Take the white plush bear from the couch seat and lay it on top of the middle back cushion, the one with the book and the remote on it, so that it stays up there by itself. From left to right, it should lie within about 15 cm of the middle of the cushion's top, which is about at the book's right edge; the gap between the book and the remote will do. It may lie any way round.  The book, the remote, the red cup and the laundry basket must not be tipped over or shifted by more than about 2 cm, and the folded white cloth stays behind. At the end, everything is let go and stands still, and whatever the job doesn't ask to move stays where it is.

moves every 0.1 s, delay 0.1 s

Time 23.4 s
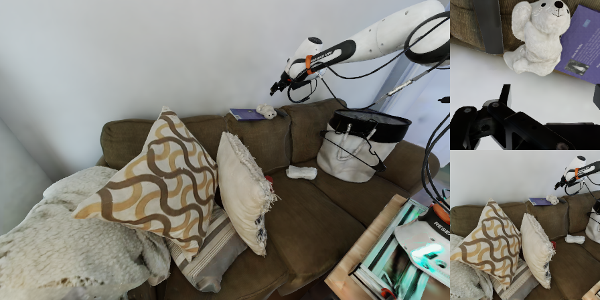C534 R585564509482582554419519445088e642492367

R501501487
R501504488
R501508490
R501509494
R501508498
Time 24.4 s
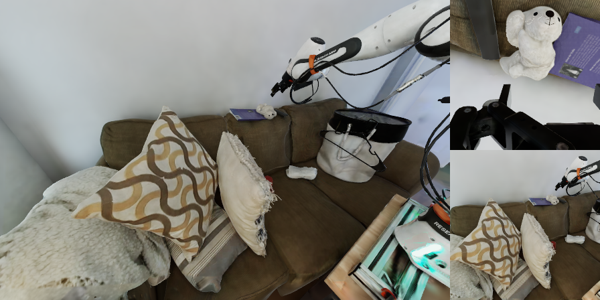C534 R586565505482583553418517445088e643489365

R499499503
R499499503
R499499503
R499499503
R499500503
R499500502
R499501502
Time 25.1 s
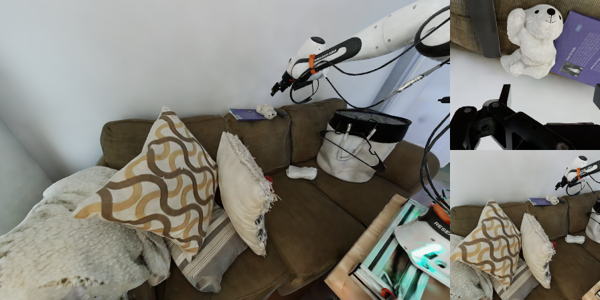C534 R586564505482583553418517445088e643490365

R499502502
R499502501
R499503501
R499502500
hold
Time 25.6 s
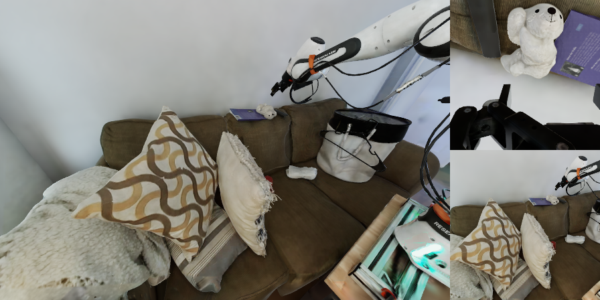C534 R586564506482583553418517445088e643490365

hold
hold
hold
hold
hold
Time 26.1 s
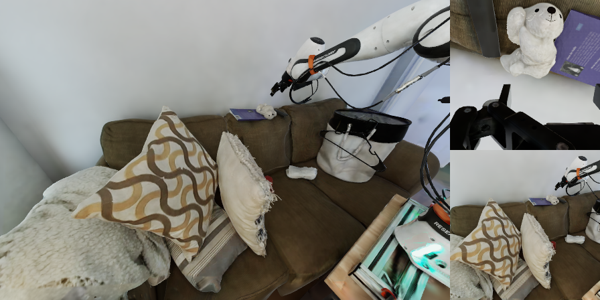C534 R586564506481582553418517445088e643490366

hold
hold
hold
hold
hold
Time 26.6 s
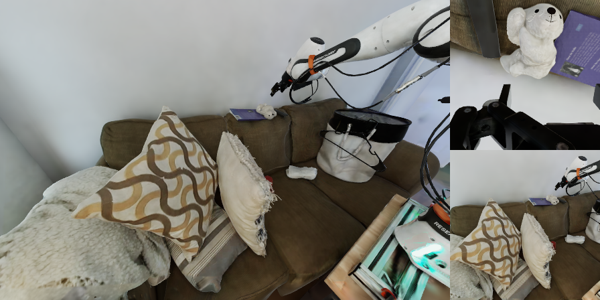C534 R586564506482583553418517445088e643490366

hold
hold
hold
hold
hold
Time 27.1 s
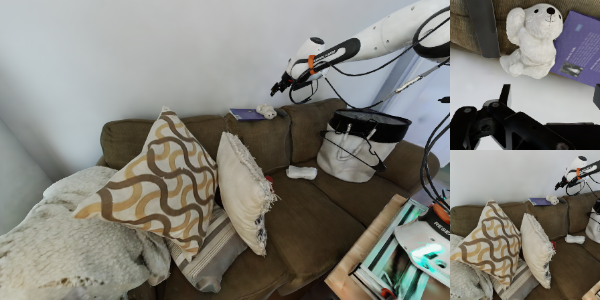C534 R585564506482583553418517445088e643490366

done
